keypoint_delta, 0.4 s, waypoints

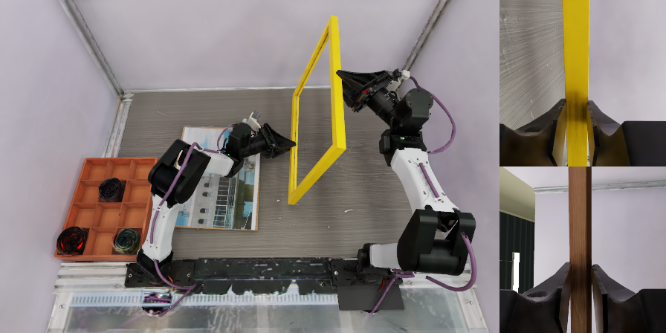R 210 547 562, -63 -17 76, -23 97 3, 20. L 113 848 568, 88 18 44, 22 -97 -3, 20. Camera 954, -2 87 50, 100 2 0

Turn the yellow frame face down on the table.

R500496500494518498503479497 L500498502496519500505480498
